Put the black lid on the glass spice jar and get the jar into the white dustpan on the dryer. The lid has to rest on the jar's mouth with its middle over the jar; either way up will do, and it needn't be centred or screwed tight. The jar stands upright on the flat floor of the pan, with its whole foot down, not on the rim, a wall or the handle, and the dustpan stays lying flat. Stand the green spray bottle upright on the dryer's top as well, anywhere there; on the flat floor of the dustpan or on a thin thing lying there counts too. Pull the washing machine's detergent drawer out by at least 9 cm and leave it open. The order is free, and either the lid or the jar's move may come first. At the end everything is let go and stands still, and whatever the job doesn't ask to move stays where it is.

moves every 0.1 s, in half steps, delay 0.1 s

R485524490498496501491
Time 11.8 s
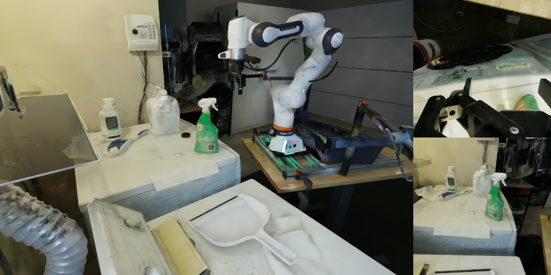C523 R535559536504600506534504406088e648492567

R472546481498494501491
R448586462496488502476
R428618445496482500484
R415642434494478501469
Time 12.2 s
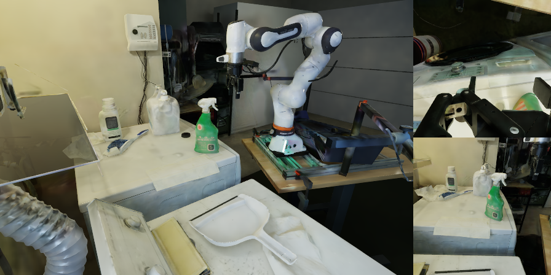C523 R531565534502600505536504407072e645491566

R410654428493476499479
R407656427493476499467
R407654427492476497473
R425648440492482497479
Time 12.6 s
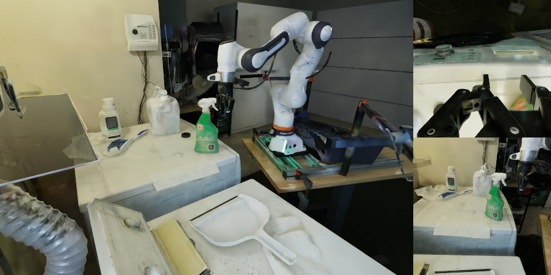C523 R519587525499600503547503412041e628485562

R444642455495488498489
R466618470496492497500
R481596481497494499500
R491572487
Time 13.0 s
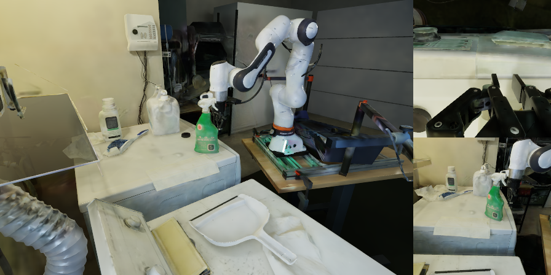C523 R511608520500600501551501414025e609483557

R494556492
R499538494
R501526497
R504520500
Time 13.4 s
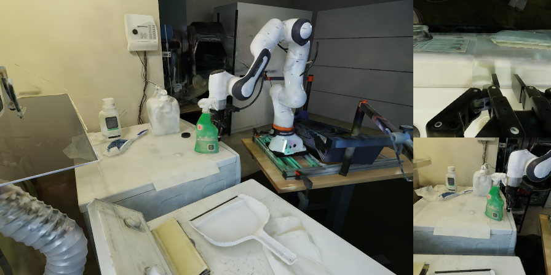C523 R511616519501600501552500414025e602483555

R505516502
R506518503
R510522506
R514528506
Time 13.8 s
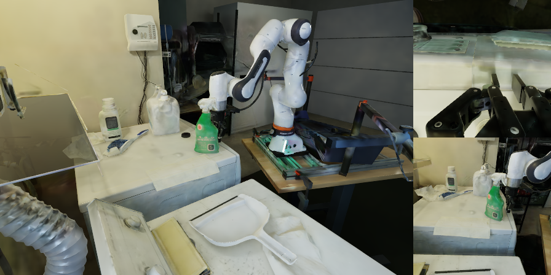C523 R511617519500600501552500415025e601483554

R518534509
R523544513
R528554515
R542558523
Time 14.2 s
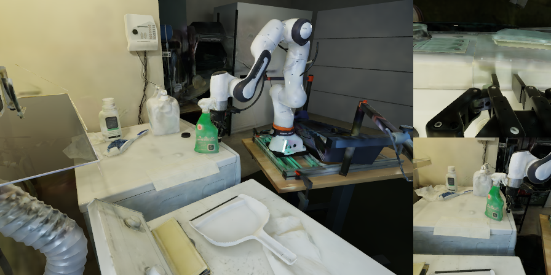C523 R511617519498600500552501415025e602483555

R554562530503498492500
R579562547506498486500
R605562562508498480500
R632562579512498476500
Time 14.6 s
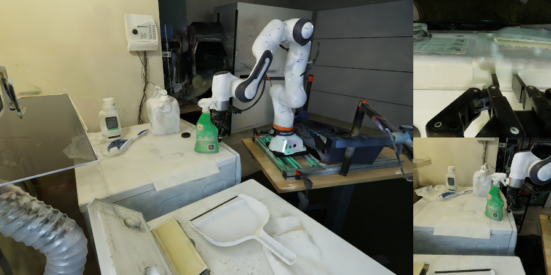C523 R512617520496600499552502415026e605483555

R652562592514498470500
R666562600515498467500
R669562603516498467500
R662562598515498469500
